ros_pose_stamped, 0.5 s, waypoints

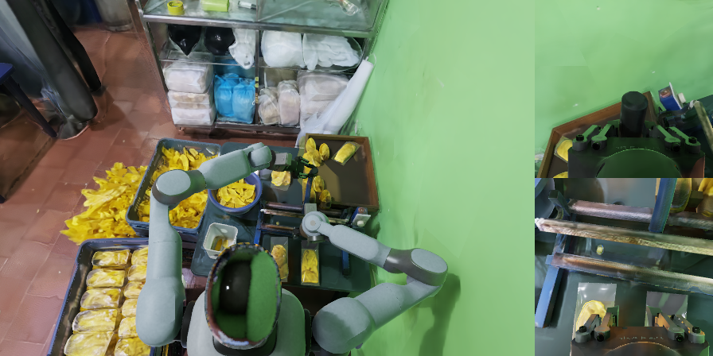R 435 -174 165, 27 9 -96, 10 -99 -6, 36. L 640 -219 362, 21 -81 -55, -89 7 -45, 29. Camera -105 -36 1387, 56 2 -83, 7 -100 3
right_pose: {position: {x: 0.4349, y: -0.1736, z: 0.1645}, orientation: {x: -0.989, y: -0.044, z: -0.136, w: 0.038}}
right_gripper: {position: 0.0356}
left_pose: {position: {x: 0.6396, y: -0.2189, z: 0.3618}, orientation: {x: 0.519, y: -0.712, z: 0.441, w: 0.171}}
left_gripper: {position: 0.0290}

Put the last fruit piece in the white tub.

right_pose: {position: {x: 0.4629, y: -0.3781, z: 0.1493}, orientation: {x: -0.981, y: -0.103, z: -0.161, w: -0.012}}
right_gripper: {position: 0.0367}
left_pose: {position: {x: 0.6414, y: -0.2179, z: 0.3625}, orientation: {x: 0.519, y: -0.712, z: 0.442, w: 0.169}}
left_gripper: {position: 0.0000}
